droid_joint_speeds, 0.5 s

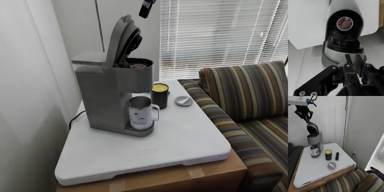R joints -7 9 19 -111 15 143 -39, 669 164 421, 34 27 -90, -62 79 0, 14. Camera 325 479 434, 65 -57 -51, -67 -74 -4

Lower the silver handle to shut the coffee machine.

[0.02, 0.17, 0.01, 0.36, -0.10, -0.29, -0.10, 0.83]
